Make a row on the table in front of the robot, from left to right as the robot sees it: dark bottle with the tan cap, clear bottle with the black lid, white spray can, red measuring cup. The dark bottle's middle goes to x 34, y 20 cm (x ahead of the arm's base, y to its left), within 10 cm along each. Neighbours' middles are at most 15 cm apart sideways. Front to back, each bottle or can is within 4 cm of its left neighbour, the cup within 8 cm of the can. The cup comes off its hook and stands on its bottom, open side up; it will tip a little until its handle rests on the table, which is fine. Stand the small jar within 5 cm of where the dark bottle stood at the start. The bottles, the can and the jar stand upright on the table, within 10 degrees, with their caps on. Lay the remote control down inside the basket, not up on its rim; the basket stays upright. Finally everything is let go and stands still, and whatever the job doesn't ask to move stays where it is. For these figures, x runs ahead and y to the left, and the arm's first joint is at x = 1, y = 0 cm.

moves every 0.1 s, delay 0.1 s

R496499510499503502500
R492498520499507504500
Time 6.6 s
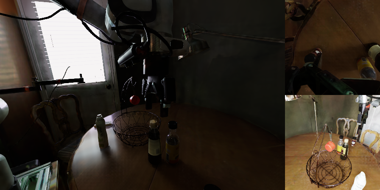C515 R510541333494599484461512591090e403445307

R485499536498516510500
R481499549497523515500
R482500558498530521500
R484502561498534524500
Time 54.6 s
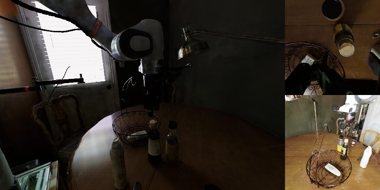C515 R512556368500600500454500411069e413447313

R498501500
R498501500
hold
hold
hold
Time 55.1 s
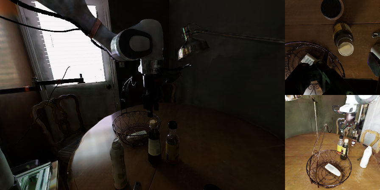C515 R511556368500600500454500411069e413447313

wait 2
R499513500
R498525500
R499537500
R502546501
R505544502
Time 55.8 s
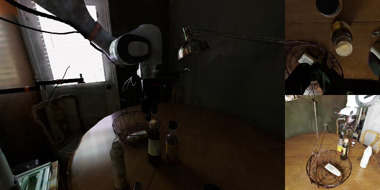C515 R509561367499600501454500411069e414447313

R507539502
R509526502
R510515502
R509507502
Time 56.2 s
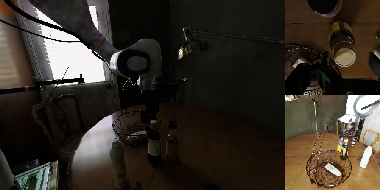C515 R508571367498600500454499411069e416448317

R509504502
R509504502
R509504502
R507504502
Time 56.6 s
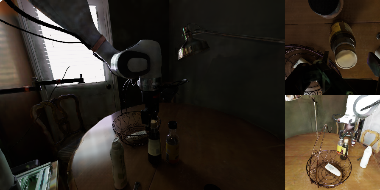C515 R509572367499600501454500411069e417448318

R506504501
R504503500
R503501501
R502499501
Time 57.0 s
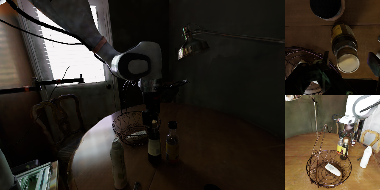C515 R510573367500600500454500411069e418449318

R502498502
R501498501
hold
hold
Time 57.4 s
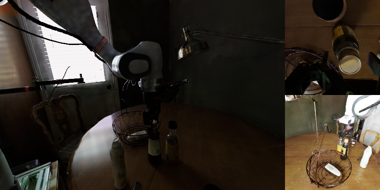C515 R511573368501600501454501411069e418449319

hold
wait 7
R499500500499500501460
R499500500499500501460
R500500500500500500460
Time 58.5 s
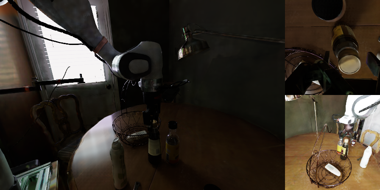C515 R510573368500600500454500411061e418449319

R501500500500500500460
R501500500500501500460
R500500500500501500463
R500500500500501500466
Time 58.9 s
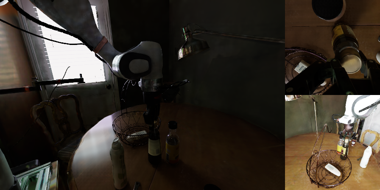C515 R510573368500600500454500411034e418449319

R500500500500500500467
R500500500500500500466
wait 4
R496489498500501500490
R491478497
R472474492500508500490
R455471487500514499490
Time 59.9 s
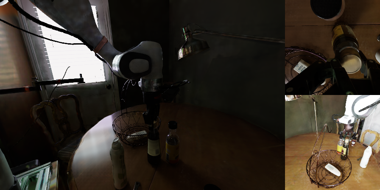C515 R509572367498600499453499412034e417448318

R440474485501521498490
R429479482502524497490
R424483485502528497490
R424487488502530496490
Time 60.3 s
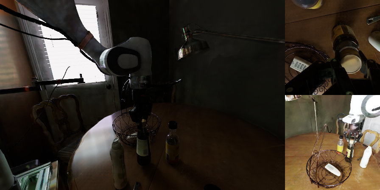C515 R496569365497600498437496423034e409446309

R426489496502532496490
R430491501502532496490
R434492508502533495490
R437493512502534495490
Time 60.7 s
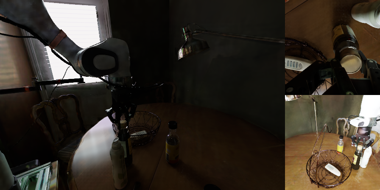C515 R475569365496600498416496446034e397446298

R440492520502534495490
R442492525503534496490
R448489534503532496490
R452487540503531496490
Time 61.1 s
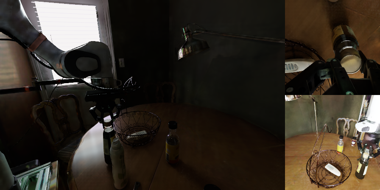C515 R457570372497600497403497477034e389446294

R460485546502528497490
R466484549502525497490
R476490545502519498490
R483497541502514499490
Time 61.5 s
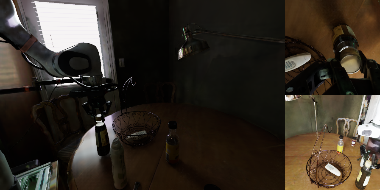C515 R444568384499600499400499503034e386447296

R491504529501509499490
R497508520501506499490
R501508514502503499490
R503506511503502498490
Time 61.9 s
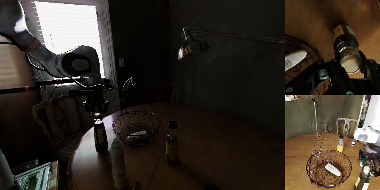C515 R440570390498600497401499511034e389446301

R503504510503502498490
R503503510503502497490
R503502508503502497490
R503502508503502497490
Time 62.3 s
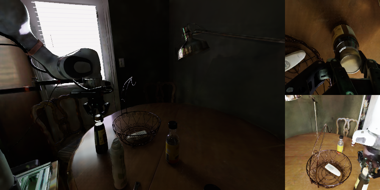C515 R440572391498600497401498512034e390445303

R503502508503501497490
R503502508503501498490
R503502508503501498490
R503502508503501498490
R502502507503501498490
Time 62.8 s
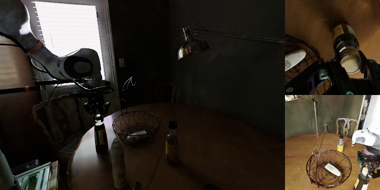C515 R441572391498600498401499512034e390445303

R501502504
R501502503
R500502501
R500502500
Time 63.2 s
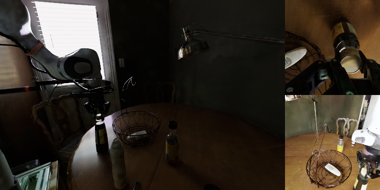C515 R441572393499600500401499513034e391445304

R500502499
R500502499
R500502498
R500502497
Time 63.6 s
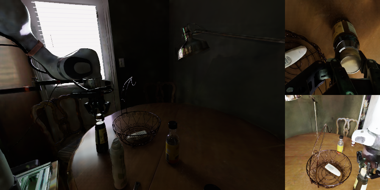C515 R441572393500600500401500513034e391445304

R500502497
R500502497
R500502496499500500536
R500501496499500500536
R500500496499500499536
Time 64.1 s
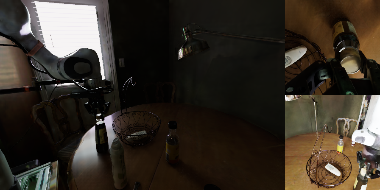C515 R441572394500600501401500513038e391445304

R500497496499500500527
R500481497499500500519
R500467498499500500509
R514448494499503500500
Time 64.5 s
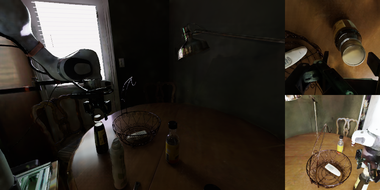C515 R442572394500600501401500514070e391446303

R527433489499506500500
R548434482499512500500
R564441476498516500500
R574459472497520501500
